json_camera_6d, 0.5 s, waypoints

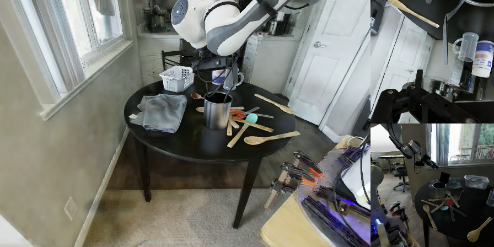R 173 -267 766, 56 11 82, -82 -6 56, 88. Camera 549, 2 -83 -56
{"arm": {"position": [0.173, -0.267, 0.766], "rotation": [-0.106, 0.993, -0.057, -0.824, -0.056, 0.563], "gripper": 0.088}}

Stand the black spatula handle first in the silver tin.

{"arm": {"position": [0.173, -0.265, 0.765], "rotation": [-0.099, 0.992, -0.075, -0.816, -0.037, 0.578], "gripper": 0.088}}
